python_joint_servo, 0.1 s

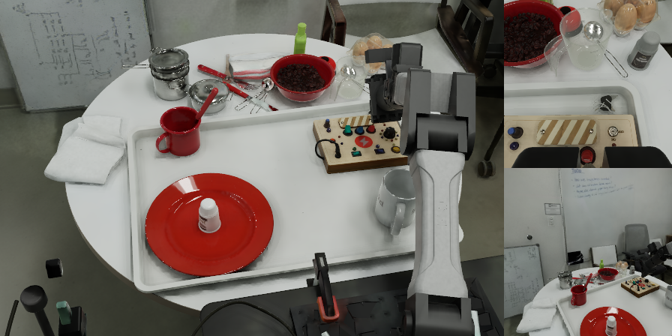R joints -18 158 121 -8 -11 -11, 612 -174 81, 71 -3 -70, -5 -100 0, 0. Camera -277 288 947, 67 -13 -73, -20 -98 0
arm.servo_j([-0.316, 2.765, 2.108, -0.139, -0.190, -0.190])
arm.gripper.move(0.000)

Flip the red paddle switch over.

arm.servo_j([-0.315, 2.801, 2.146, -0.153, -0.197, -0.189])
